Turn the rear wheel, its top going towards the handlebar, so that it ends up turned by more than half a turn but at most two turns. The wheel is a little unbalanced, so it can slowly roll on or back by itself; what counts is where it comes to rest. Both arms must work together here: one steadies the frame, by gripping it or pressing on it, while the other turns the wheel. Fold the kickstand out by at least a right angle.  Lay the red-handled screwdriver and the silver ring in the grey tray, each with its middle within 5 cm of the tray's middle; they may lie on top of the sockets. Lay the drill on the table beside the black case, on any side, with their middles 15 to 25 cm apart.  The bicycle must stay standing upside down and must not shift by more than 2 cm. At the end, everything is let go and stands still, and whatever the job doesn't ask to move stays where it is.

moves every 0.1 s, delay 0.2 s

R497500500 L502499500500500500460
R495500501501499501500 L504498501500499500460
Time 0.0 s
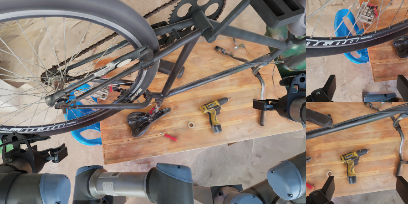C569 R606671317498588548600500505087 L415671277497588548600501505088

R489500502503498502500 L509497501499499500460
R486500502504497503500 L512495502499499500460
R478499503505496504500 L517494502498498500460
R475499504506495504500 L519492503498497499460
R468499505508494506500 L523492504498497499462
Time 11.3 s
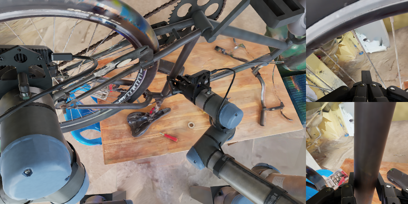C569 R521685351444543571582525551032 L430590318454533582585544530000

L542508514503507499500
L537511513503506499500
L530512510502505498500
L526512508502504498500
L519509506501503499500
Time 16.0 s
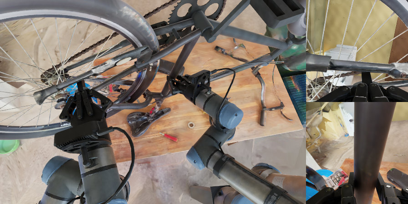C569 R521685351444543571582525551032 L456607308470498595595486530000

L515460495501502500500
L520460496507505497500
L522460498513508494500
L527462499517510491500
L529463500516510490500
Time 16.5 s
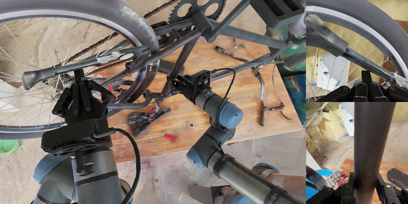C569 R521685351444543571582525551032 L462589306475493597596483523000

L532466502516511490500
L533468503516512490500
L536473505514513490500
L538475506511513490500
L539480508507513492500
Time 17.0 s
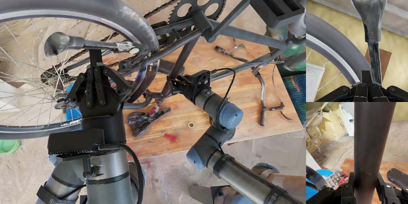C569 R521685351444543571582525551032 L477572307490468594593464498000

L538483508505513493500
L534488508503512494500
L530491507502511494500
L522495506502508496500
L516496504501505497500
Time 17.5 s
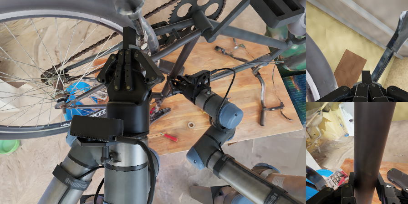C569 R521685351444543571582525551032 L493565312504461592586455477000

L509498502
L505498501500502499500
hold
hold
hold
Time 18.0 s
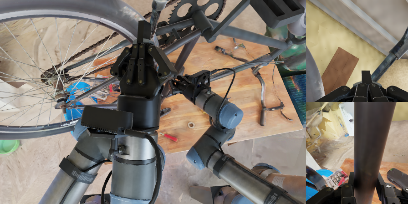C569 R521685351444543571582525551032 L498564313508459591584453472000

hold
R500500500501500500530 L497501498
R500500500501500500530 L495501496
R500500500500500500530 L485503491498498501500
R500501499500500499523 L478504489496497502500
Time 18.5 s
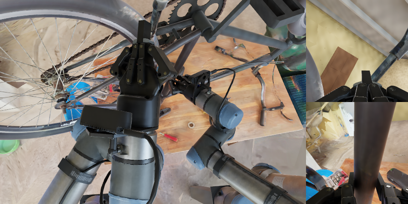C569 R521685352444542571582525551035 L497564312508460591584453472000

R502498497500500500511 L463508485490493505500
R504495494 L456510484487491506500
R509493488 L445513483481487508500
R513491483 L442515484478485510500
R519491476499499499500 L437516484475483511500
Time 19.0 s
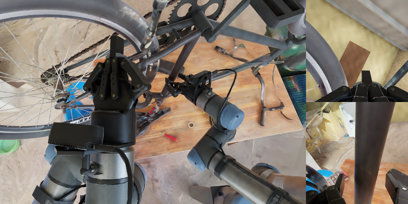C569 R522684350444542571582524551062 L481568306500476597589456489000

R522493472 L436515483475482512500
R526505470498498497500 L436515483474482511500
R527516470498497495500 L437515483474483512500
R530535472496495492500 L446512485478485510500
R531546473495494491500 L454510487482487509500
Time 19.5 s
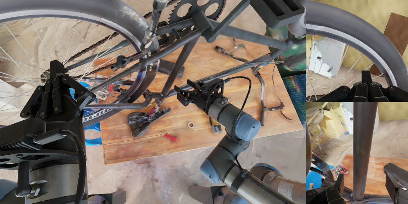C569 R532682339443545569582523552062 L455575298476512596593474526000

R533558474494493489500 L469507491488491505500
R532562473494492489500 L478505494491494504500
R532565474494492488500 L491501497496498501500
R532565475494493488500 L496499499
R529567479494494487500
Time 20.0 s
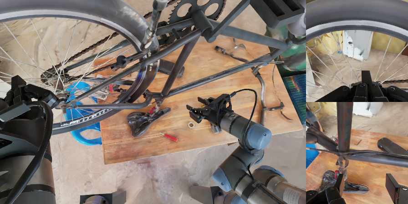C569 R546705327445558559579514559062 L439580293459531586589492545000

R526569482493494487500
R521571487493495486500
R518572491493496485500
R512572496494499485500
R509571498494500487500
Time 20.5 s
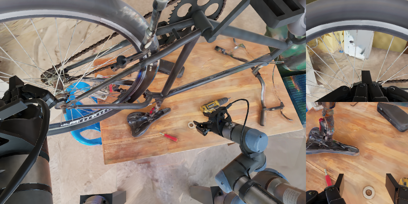C569 R558736319454574548575504566062 L438580293459531586589492545000

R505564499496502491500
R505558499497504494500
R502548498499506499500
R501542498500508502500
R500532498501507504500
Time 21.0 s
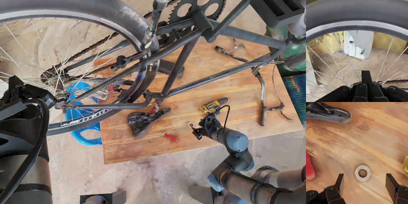C569 R562768318468584544578496563062 L438579293459531586589492545000

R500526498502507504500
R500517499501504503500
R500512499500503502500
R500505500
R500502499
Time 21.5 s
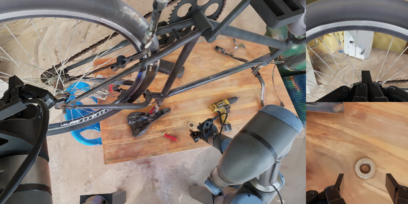C569 R561779318468581549583500556062 L438579293459531586589492545000

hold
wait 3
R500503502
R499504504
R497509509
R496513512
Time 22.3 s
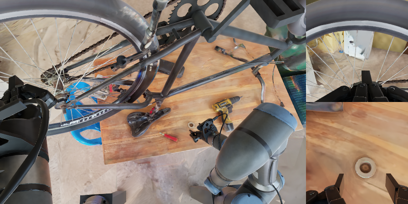C569 R561780318468581549583500555062 L438579293459531586589492545000

R495516514
R495516513
R495513510
R497511507
R498507504
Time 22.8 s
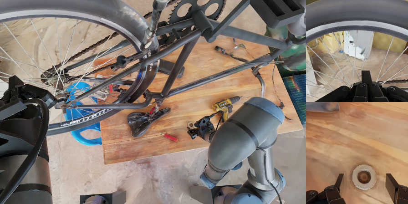C569 R559786324468581549583500555062 L438579293459531586589492545000

R499505503
R499502501
hold
hold
hold
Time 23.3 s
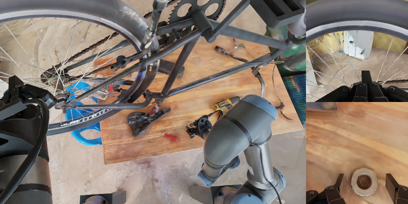C569 R558788325468581549583500555062 L438579293459531586589492545000

R500501500500500500460
R500501500500500500460
R500500500500500500460
R500500500500500500460
R500500500500500500461
R500500500500500500461
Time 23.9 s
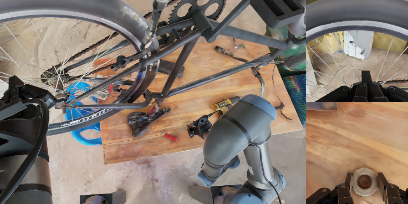C569 R558788325468581549583500555040 L438579293459531586589492545000

R500500500500500500461
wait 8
R500497500
R500493500
R497485500
R494479499
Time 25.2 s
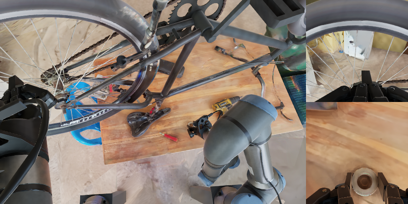C569 R558788325468581549583500555040 L438579293459531586589492545000

R483470497501501503490
R474466495500501504490
R459462492500501506490
R450461491500501506490
R440460489500501508490
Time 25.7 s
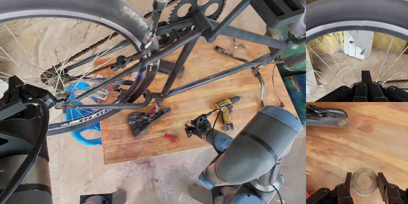C569 R550775323465580549584503555040 L438579293459531586589492545000

R437460488500501508490
R435463489500501508490
R435466491501502508490
R434477497503503507490
R434485501506503506490
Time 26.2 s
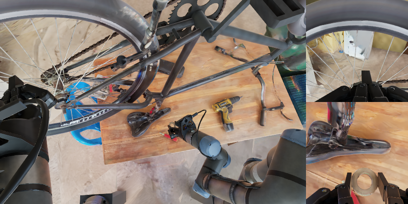C569 R521758317457576549584514553040 L438579293459531586589492545000

R433501509509504505490
R433509514511505504490
R433520520513506503490
R433523521515506502490
R433526523515506502490
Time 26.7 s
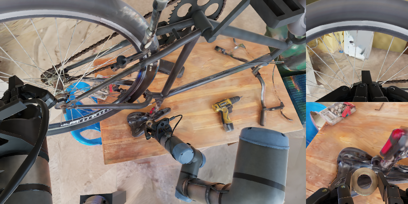C569 R491757320455564562586513549040 L438579293459531586589492545000

R433526522515506502490
R434525523514506501490
R434525523514506501490
R436519527511506499490
R438516530509507498490
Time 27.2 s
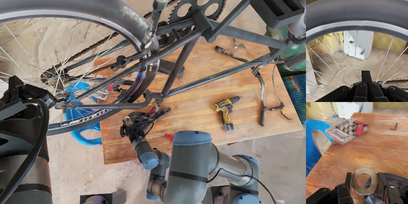C569 R459769330460546579590505543040 L438579293459531586589492545000

R442508535505509495490
R445505539502510494490
R450498543498511492490
R453496544496512492490
R462496545495515495490
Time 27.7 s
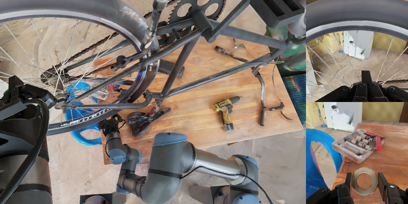C569 R434773343472542587595497532040 L438579293459531586589492545000

R468498545495517498490
R480501543494519501490
R487502542494521503490
R496504535496520505490
R500505530497518506490
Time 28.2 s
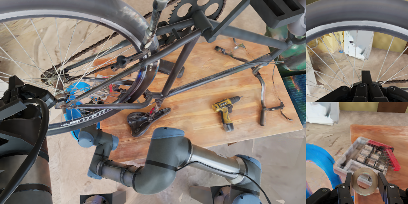C569 R417772364500551586600494504040 L438579293459531586589492545000

R502505519498512505490
R502503514498508504490
R501502506499503501490
R501501503
hold
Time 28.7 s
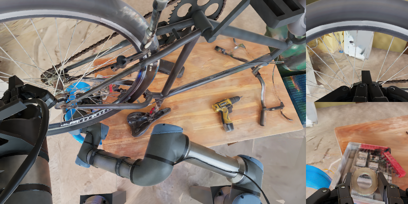C569 R417773373512555583599500486040 L438579293459531586589492545000

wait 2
R501502504
R501502508
R502503517
R503503523
R504504529
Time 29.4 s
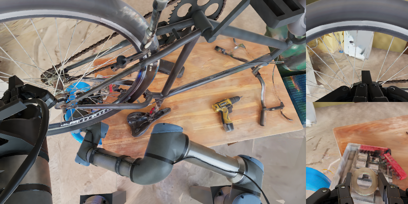C569 R417773376512555583599500486040 L438579293459531586589492545000

R504505531
R504506528
R503507523
R502507515
R502508511
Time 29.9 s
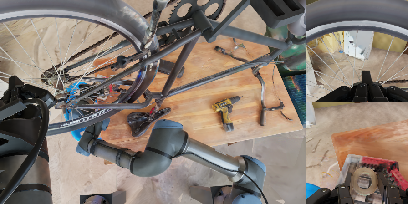C569 R419775388512555583599500486040 L438579293459531586589492545000

R502506506
R501504504
R500502502
hold
hold
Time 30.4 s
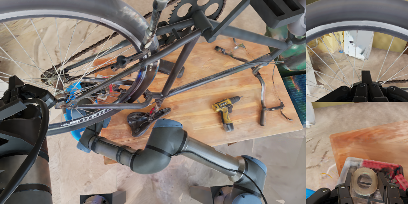C569 R419778391512555583599500486040 L438579293459531586589492545000

hold
hold
R500500501500501500514
R500499500500501500508
R501499500500500500508
hold
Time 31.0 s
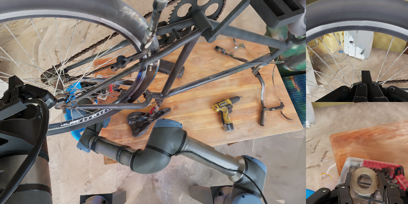C569 R419778391513555583599500485043 L438579293459531586589492545000

R499495499
R499493498
R499490491501500501500
R499488484501498502500
R498485469502496504500
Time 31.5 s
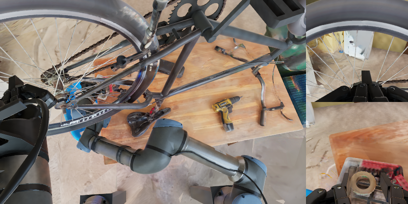C569 R419777390512555583599500485047 L438579293459531586589492545000

R498485459503493504500
R500486443504491506500
R502488436505489507500
R509489432504486508500
R514489433503485507500
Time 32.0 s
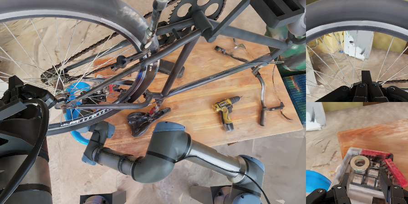C569 R420772373501552586600507495047 L438579293459531586589492545000

R527488438501483506500
R534488441500482506500
R546488447499479504500
R551488449498479504500
R557488454498479502500
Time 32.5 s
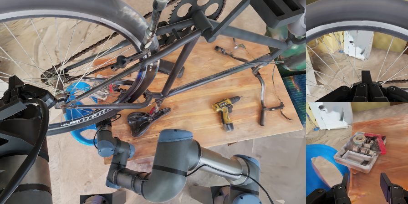C569 R433767343471548582595518524047 L438579293459531586589492545000

R558490456499481502500
R562493461500483501500
R565496465500485500500
R568499469501488499500
R570501472502489498500
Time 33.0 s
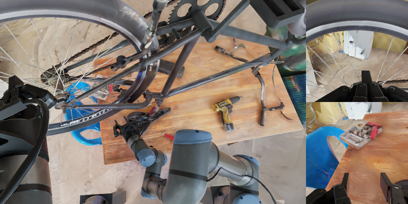C569 R462764324447549569584521550047 L438579293459531586589492545000

R571503474502490498500
R571503474502490498500
R570506475502489497500
R568507476502489496500
R564511480502486492500
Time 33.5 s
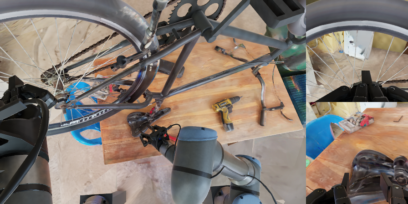C569 R491764314438548562576517563047 L438579293459531586589492545000

R560514483502484489500
R553519488501480486500
R547522490500479485500
R536522493499480486500
R529518495499483488500
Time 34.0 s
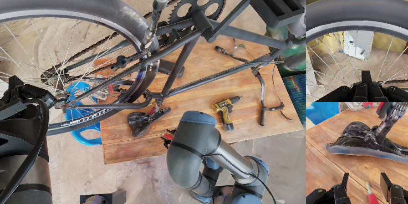C569 R521772306432558544556504583047 L438579293459531586589492545000

R519512496498488493500
R513508497498492496500
R505504498499496499500
R502501499
hold
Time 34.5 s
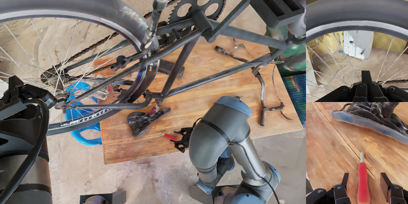C569 R530778305432567530540500592047 L438579293459531586589492545000

hold
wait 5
R499503501
R498505501
R496508502
R495509502
